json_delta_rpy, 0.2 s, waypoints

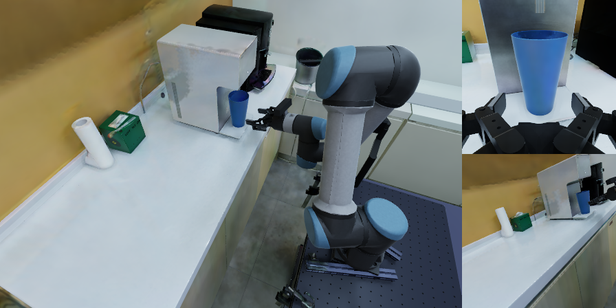R 500 -308 105, 94 -22 -26, -23 -97 0, 85. Camera 258 482 753, 27 -62 -73, -92 -40 0

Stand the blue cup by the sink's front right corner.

{"arm": {"position": {"x": 19.0, "y": -5.3, "z": -7.2}, "rotation": {"roll": 0.1, "pitch": 0.0, "yaw": -0.1}, "grip": 1.00}}
